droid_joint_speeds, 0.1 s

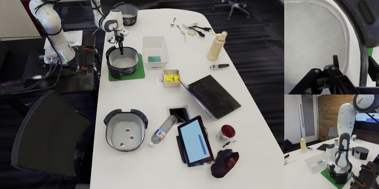R joints 33 39 -14 -140 -13 175 32, 416 109 79, 1 -18 -98, -4 98 -18, 46. Camera 443 -1034 1120, 7 55 -83, 99 -13 0

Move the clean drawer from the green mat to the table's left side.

[0.01, -0.01, 0.00, -0.01, 0.04, 0.01, -0.04, 0.52]
